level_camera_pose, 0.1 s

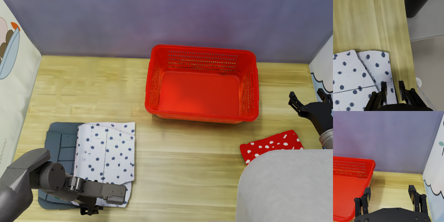R 379 762 434, -14 27 95, 99 2 14, 72. L -180 902 175, 31 95 -3, -11 1 -99, 24. Camera 980, 0 89 45, 100 0 0
R595691358486527595599502514072 L455726294531595497489501401024

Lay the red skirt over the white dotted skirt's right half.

L464722296538593495480503402024
